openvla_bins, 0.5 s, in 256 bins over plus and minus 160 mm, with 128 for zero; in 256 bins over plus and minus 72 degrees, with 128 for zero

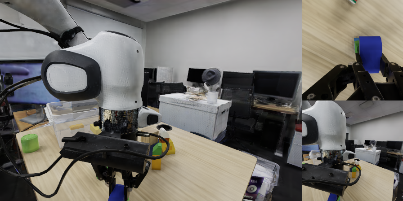R -75 217 346, -6 97 24, -98 -10 17, 32. Camera 356, 5 -97 -23

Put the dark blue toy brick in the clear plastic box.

89 55 168 127 157 135 0
